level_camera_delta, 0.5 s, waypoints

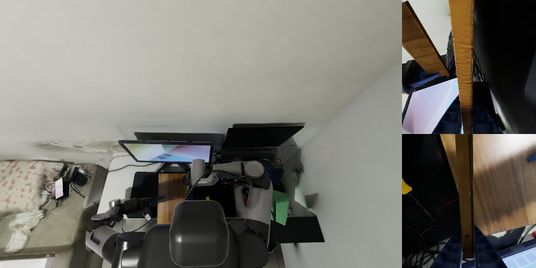R -72 1075 243, -20 98 2, -96 -21 19, 13. L -254 1159 175, 95 16 27, -22 95 21, 11. Camera 1239, 0 87 49, 100 0 0

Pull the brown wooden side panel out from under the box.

R476498504501497506487 L498504502500500500550
